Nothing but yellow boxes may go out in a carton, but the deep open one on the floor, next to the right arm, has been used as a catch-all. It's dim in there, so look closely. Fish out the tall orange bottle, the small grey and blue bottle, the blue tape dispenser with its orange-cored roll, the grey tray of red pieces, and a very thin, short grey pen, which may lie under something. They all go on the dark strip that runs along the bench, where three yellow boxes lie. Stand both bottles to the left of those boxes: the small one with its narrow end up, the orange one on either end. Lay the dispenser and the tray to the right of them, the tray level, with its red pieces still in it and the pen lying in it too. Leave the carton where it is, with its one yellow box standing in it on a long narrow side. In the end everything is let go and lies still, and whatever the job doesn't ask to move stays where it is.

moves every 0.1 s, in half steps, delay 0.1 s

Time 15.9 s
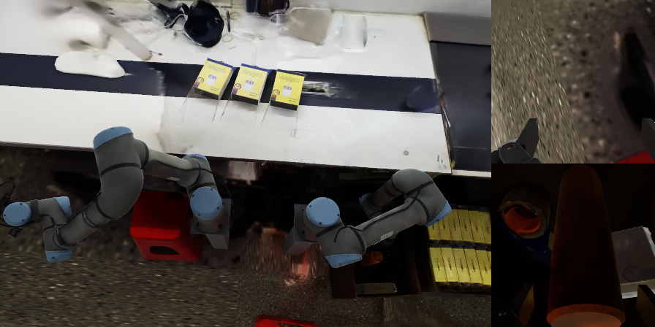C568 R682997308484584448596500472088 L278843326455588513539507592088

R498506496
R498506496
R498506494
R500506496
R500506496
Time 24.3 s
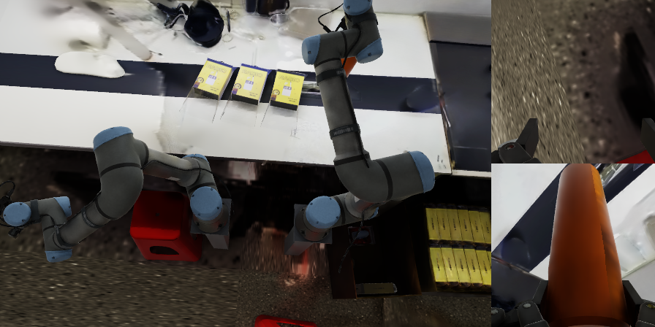C568 R596748474531588535433494574064 L278843326455588513539507592088

R242546678500438498490
R261540659502446500490
R247558631500446498490
R207572618502440498490
R230566604502444498490
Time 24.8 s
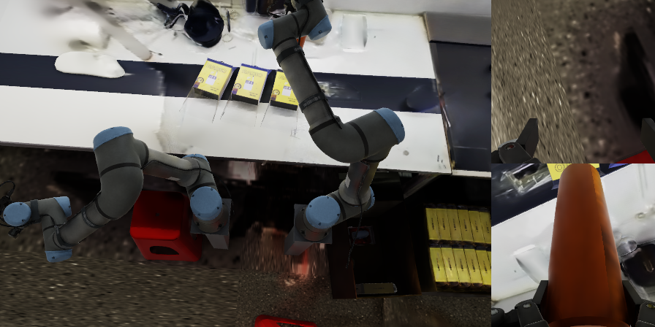C568 R545757507515588545409495541064 L278843326455588513539507592088

R234578570502448498490
R204592548504444496490
R228582540502450498490
R246588511504452498490
R233598490504450498490
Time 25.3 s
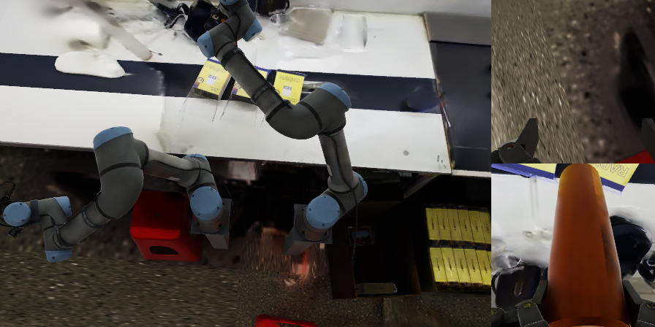C568 R482776522496587549400497499064 L278843326455588513539507592088

R257590487504454500490
R282590467504458498490
R285594453506458500490
R305582454504462500490
R337576450504468500490
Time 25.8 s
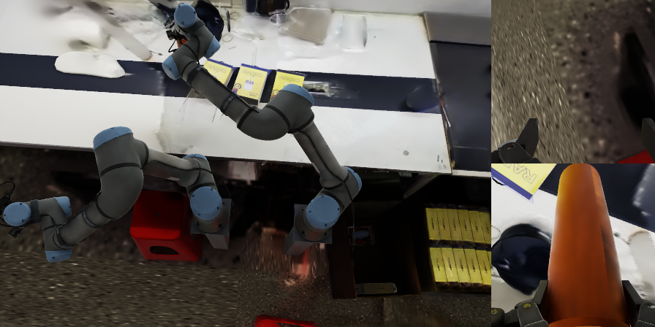C568 R427797516479585548407498463064 L278843326455588513539507592088

R350572445504470498490
R315590425504464500490
R368570438504474500490
R424540463502484500490
R465516482502492500490
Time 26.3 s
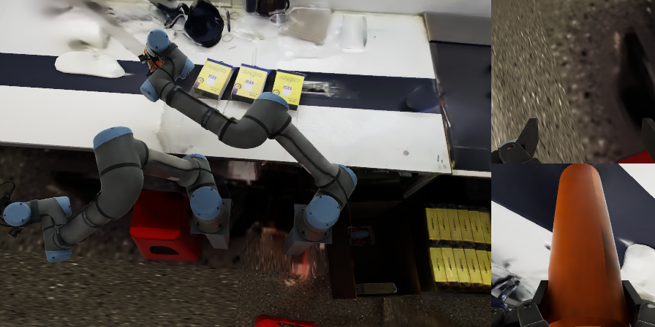C568 R395813504470584545417500444064 L278843326455588513539507592088

R492504496
hold
hold
R498496500
R498496500
R500496500
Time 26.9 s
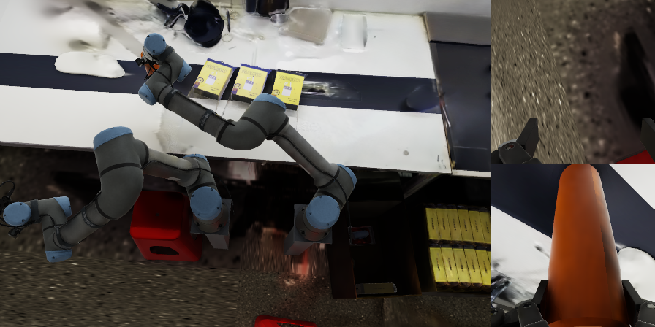C568 R392815502469584544419500442064 L278843326455588513539507592088

hold
hold
R498496500
R498496500
hold
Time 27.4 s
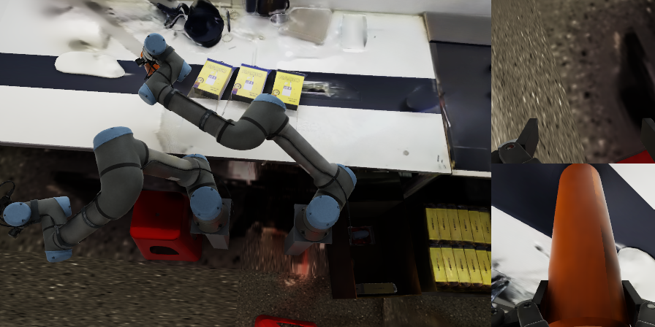C568 R392815502469584544419500442064 L278843326455588513539507592088

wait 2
R500504500
R500506500
R500508500
R500508500
R500506500
R500506500
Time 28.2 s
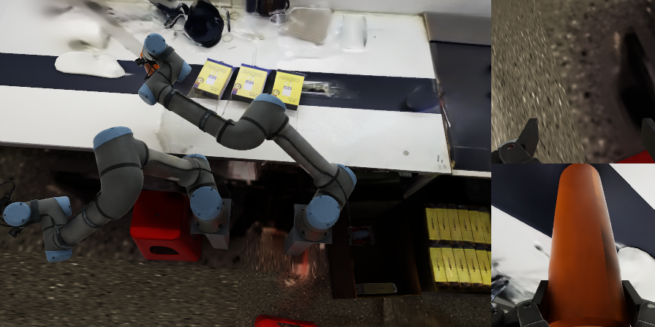C568 R392815502469584544419500442064 L278843326455588513539507592088

R500508500
R500508500
R500508500
R500506500
R500506500
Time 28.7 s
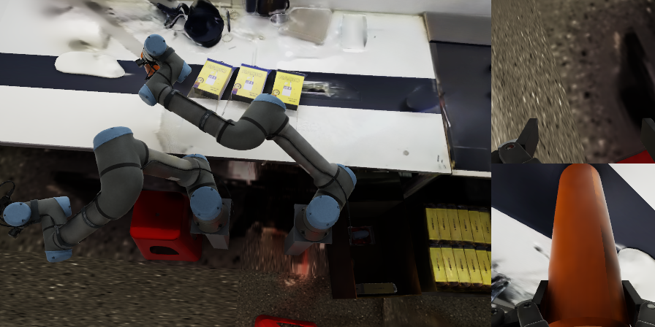C568 R392816502469584544419500442064 L278843326455588513539507592088

R500506500
R500506500
R500506500
R500504500
R500506500
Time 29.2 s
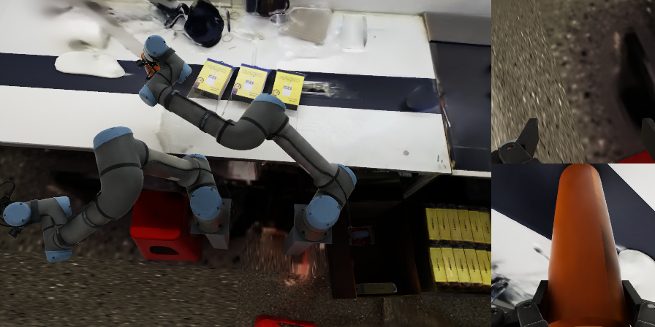C568 R392817502469584544419500442064 L278843326455588513539507592088

R500506500
R500506500
R500506500
R500506500
R500500500
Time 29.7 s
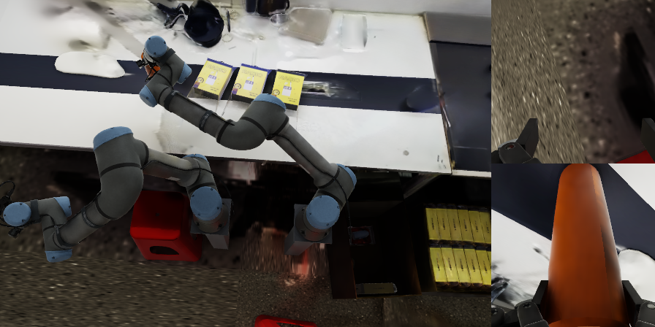C568 R392818503468584545419500442064 L278843326455588513539507592088

hold
hold
hold
hold
R500502500500500500524
